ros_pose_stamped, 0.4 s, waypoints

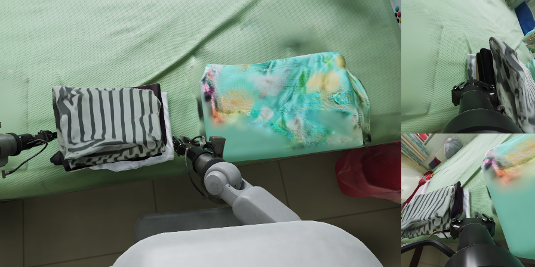R 438 36 50, 62 42 -66, 3 -86 -51, 30. L 487 426 27, 36 -46 -81, 4 -86 51, 10. Camera 116 -14 1152, 29 -2 -96, -8 -100 0
right_pose: {position: {x: 0.4383, y: 0.0358, z: 0.0503}, orientation: {x: -0.909, y: 0.071, z: -0.323, w: 0.254}}
right_gripper: {position: 0.0297}
left_pose: {position: {x: 0.4868, y: 0.4265, z: 0.0274}, orientation: {x: 0.948, y: 0.066, z: 0.173, w: 0.257}}
left_gripper: {position: 0.0102}

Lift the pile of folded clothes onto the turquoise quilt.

right_pose: {position: {x: 0.4647, y: 0.0519, z: 0.0244}, orientation: {x: -0.907, y: 0.074, z: -0.321, w: 0.260}}
right_gripper: {position: 0.0310}
left_pose: {position: {x: 0.4868, y: 0.4264, z: 0.0274}, orientation: {x: 0.948, y: 0.066, z: 0.173, w: 0.257}}
left_gripper: {position: 0.0000}
